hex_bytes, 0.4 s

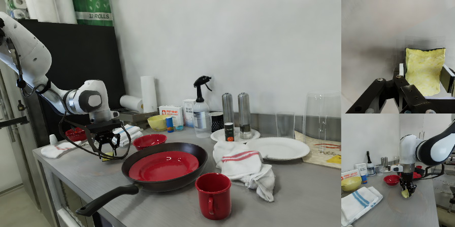R -333 346 851, -2 100 -2, -95 -2 -31, 48. Camera 373, -3 21 98, 99 14 0

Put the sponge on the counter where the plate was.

8017FC8307FC7F8803E9F
